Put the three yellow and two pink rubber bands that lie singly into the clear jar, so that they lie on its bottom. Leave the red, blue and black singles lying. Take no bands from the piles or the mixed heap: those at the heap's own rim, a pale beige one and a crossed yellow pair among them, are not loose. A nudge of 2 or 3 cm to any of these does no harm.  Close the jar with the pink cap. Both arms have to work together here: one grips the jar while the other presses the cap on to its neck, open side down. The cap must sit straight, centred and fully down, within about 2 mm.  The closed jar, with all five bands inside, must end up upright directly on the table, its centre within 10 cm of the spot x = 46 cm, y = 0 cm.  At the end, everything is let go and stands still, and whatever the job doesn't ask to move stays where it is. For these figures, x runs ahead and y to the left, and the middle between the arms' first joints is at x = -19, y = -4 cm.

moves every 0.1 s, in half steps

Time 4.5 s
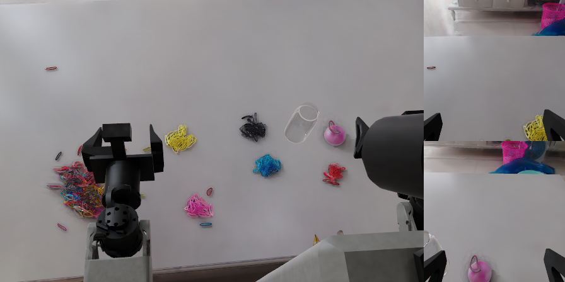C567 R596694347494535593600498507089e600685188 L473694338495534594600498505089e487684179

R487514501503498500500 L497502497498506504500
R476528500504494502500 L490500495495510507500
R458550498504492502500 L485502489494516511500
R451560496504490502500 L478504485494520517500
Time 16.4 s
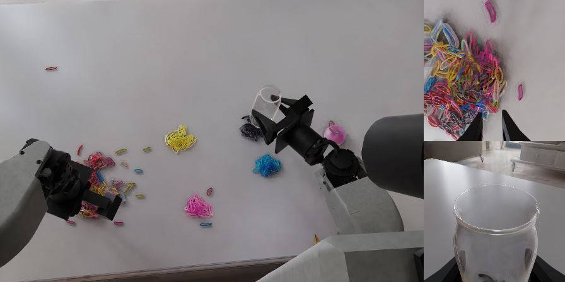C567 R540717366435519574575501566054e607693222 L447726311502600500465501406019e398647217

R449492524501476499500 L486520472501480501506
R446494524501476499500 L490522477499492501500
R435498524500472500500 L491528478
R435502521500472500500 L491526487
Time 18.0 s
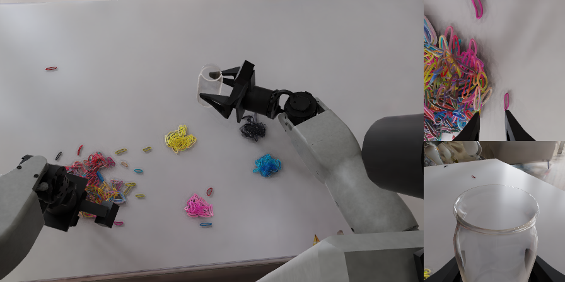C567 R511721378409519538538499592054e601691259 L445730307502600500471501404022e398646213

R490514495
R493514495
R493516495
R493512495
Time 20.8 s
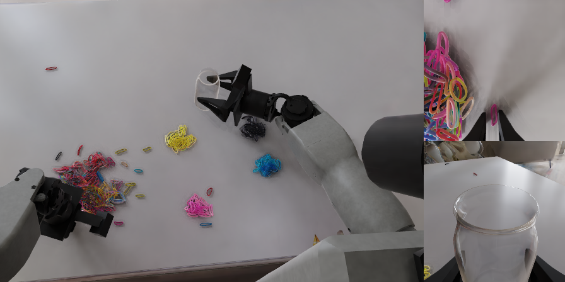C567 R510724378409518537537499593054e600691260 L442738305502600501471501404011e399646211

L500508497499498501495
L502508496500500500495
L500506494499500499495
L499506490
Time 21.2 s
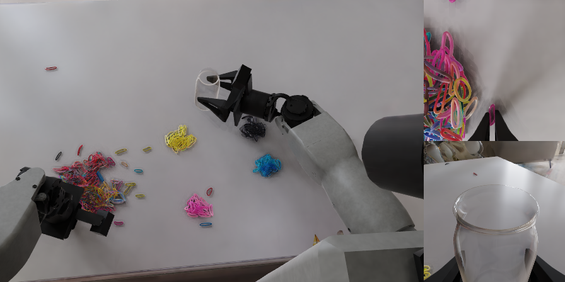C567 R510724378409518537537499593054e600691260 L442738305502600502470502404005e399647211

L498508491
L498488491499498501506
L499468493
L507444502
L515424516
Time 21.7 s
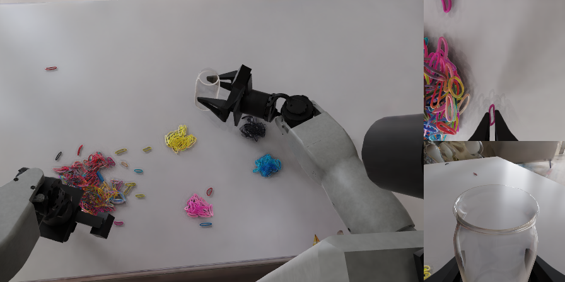C567 R510724378409518537537499593054e600691260 L443733303501600499471500404005e398645211

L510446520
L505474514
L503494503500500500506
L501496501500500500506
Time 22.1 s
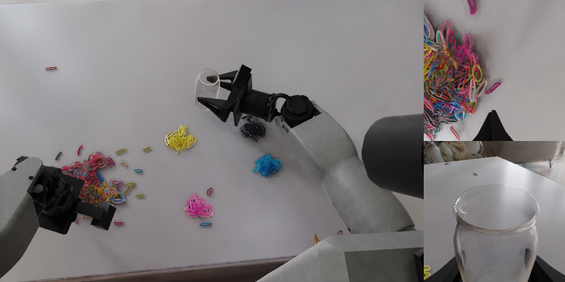C567 R510724378409518537537499593054e600691260 L444728306501600501470501404000e396643212

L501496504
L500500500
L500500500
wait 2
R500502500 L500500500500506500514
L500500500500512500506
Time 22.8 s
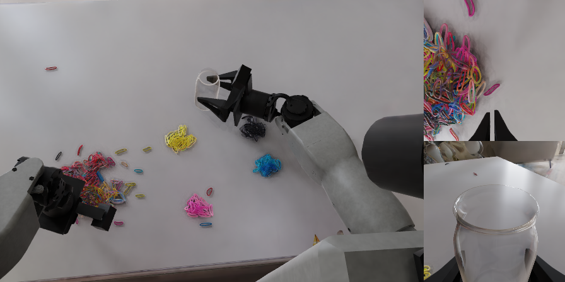C567 R510724378409518537537499593054e600691260 L444728305502600501469501405006e396643212

L499502501500524500500
L497502503500532500500
L491498508501534501506
R500502500 L491498508503534503507
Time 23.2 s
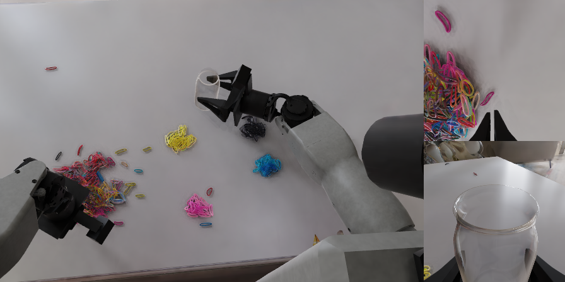C567 R510724378409518537537499593054e600691260 L445729304503600499449501414005e395641214

R500502500497500500500 L493500507501536504507
L494500505500538503500
L495500507501536501506
R500502500 L492498510501536501500
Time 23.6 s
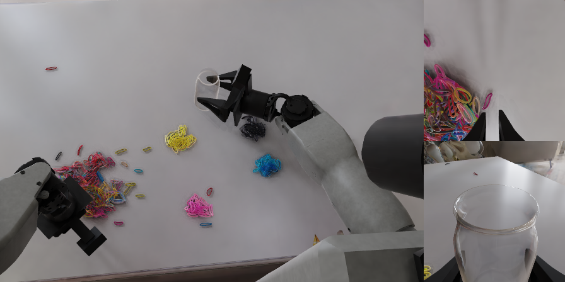C567 R510724378409518537537500593054e600691260 L445730304502600499428500431012e393638216

L494498508501536501506
R500504500 L494500508501536501500
L494500505501534501505
L494500505501532501500
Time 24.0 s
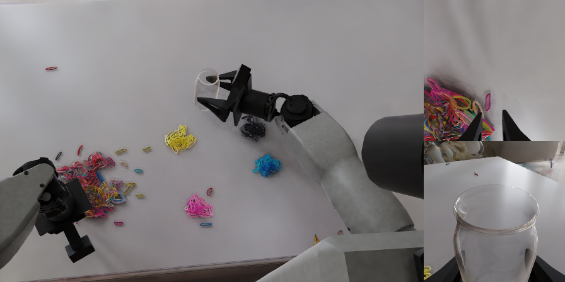C567 R509724378409518536537500593054e600691260 L444731304501600499413500451018e392637218

L495498507501524501500
L495498507500516500500
R501504501 L497504506500508500500
L496508504
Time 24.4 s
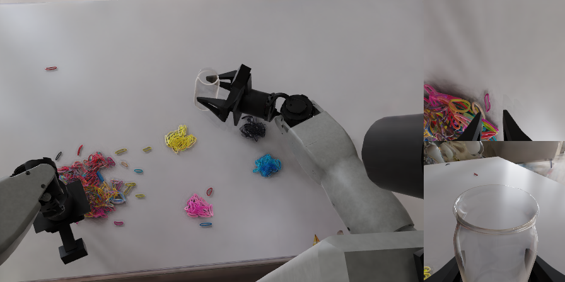C567 R509724378409518536537500593054e600691260 L443732304501600498408500460019e392637218

L498512504
L498512504
L501508504
L504502504
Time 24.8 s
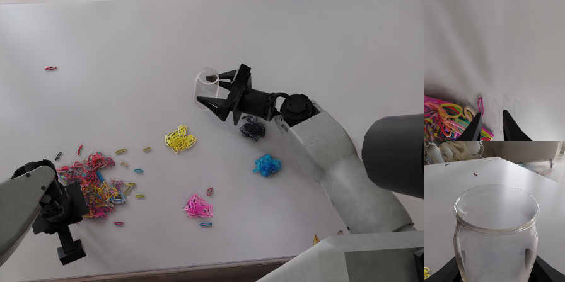C567 R509724378409518536537500593054e600691260 L442734304500600498408499460019e392637218

L501498504
L501498504
L501498504
L501498504
L501498504
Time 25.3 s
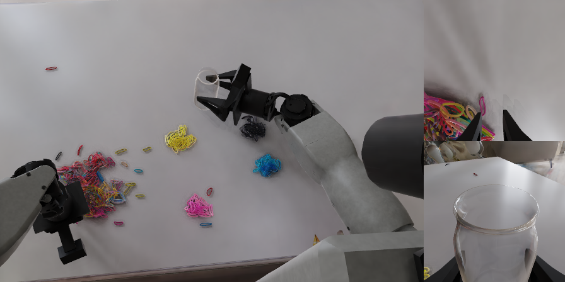C567 R509724378409518536537500593054e600691260 L443734304500600498408499460019e393638218

hold
hold
hold
L500506500500500500512
L500512500500500500512
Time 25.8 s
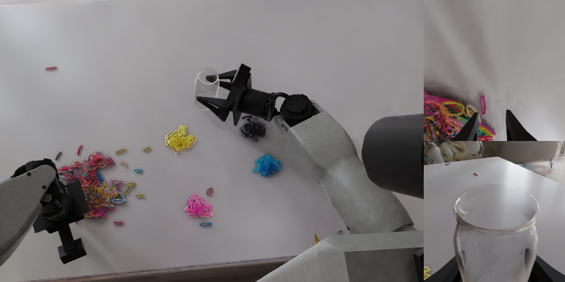C567 R509724378409518536537500593054e599691260 L442734305500600499408499461027e393638218

L501516499500500500507
L501516499
L501512499
L500510500
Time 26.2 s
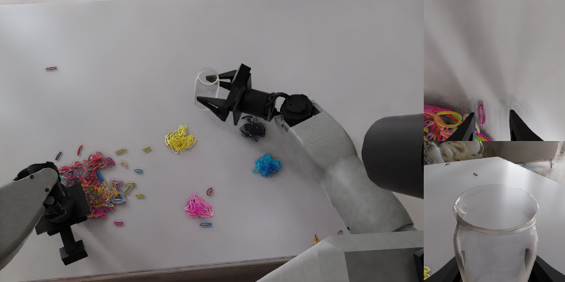C567 R509724378409518536537500593054e599691260 L443737305500600499408499461030e394640218

L500510500
L500510500
L501506499
L501506499
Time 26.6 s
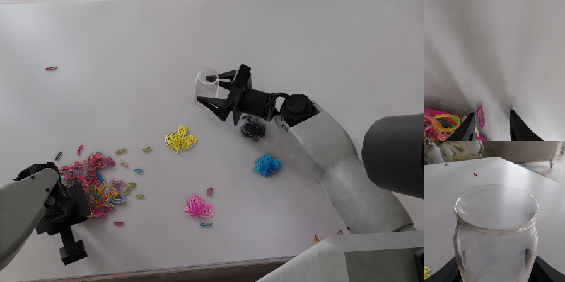C567 R509724378409518536537500593054e599691260 L442738305500600499408499461030e394641218

L501506499
L501506499
L501504499
L501504499
L503506497
L501504499
L501504499
L501504499
L501504499
L501504499
L501504499
L503506497501498499495
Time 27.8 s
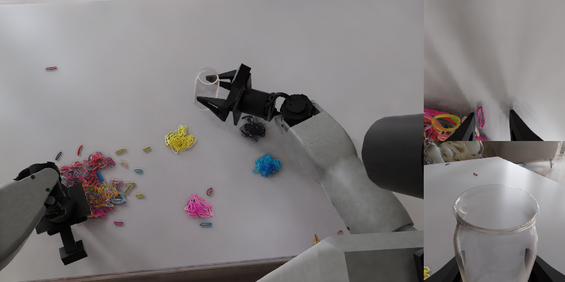C567 R509724378409518536537500593054e599691260 L443738305500600499408499462029e394641218

L501506499501498499495
L501504499500500500495
L499502499500500500495
L497502497500500500495
